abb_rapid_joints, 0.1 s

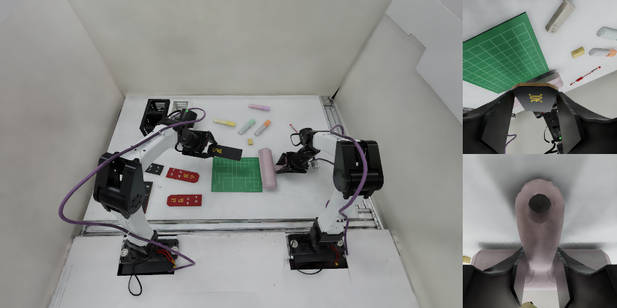R joints -1 108 62 -45 -19 89, 313 -220 19, 0 32 -95, -100 -1 0, 29. L joints -24 104 80 -43 15 -95, 364 76 118, 24 -37 -90, 90 -27 35, 49. Camera -110 19 852, 52 -3 -85, -4 -100 0
T_ROB_R: MoveAbsJ [-1.4,107.6,62.2,-45.4,-18.6,88.9], vmax, fine, tool0;
T_ROB_R: g_MoveTo 29.4;
T_ROB_L: MoveAbsJ [-23.7,104.4,79.8,-43.5,14.8,-95.2], vmax, fine, tool0;
T_ROB_L: g_MoveTo 49.2;

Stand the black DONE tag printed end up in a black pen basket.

T_ROB_R: MoveAbsJ [-1.5,107.7,61.9,-45.8,-17.7,87.8], vmax, fine, tool0;
T_ROB_R: g_MoveTo 42.3;
T_ROB_L: MoveAbsJ [-21.6,100.0,83.5,-40.2,12.4,-87.2], vmax, fine, tool0;
T_ROB_L: g_MoveTo 38.5;
